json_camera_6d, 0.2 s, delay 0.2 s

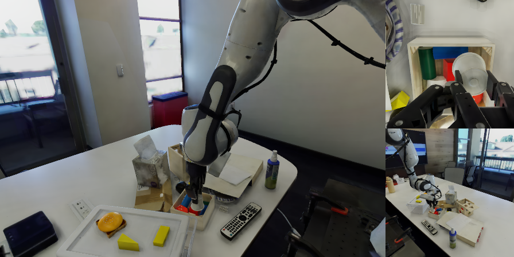R 17 251 772, 4 93 37, -40 35 -85, 33. Camera 629, -3 -93 -37
{"arm": {"position": [0.017, 0.251, 0.772], "rotation": [0.916, 0.115, -0.385, -0.400, 0.349, -0.847], "gripper": 0.033}}

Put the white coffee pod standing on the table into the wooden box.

{"arm": {"position": [0.014, 0.274, 0.783], "rotation": [0.916, 0.133, -0.377, -0.399, 0.362, -0.842], "gripper": 0.000}}
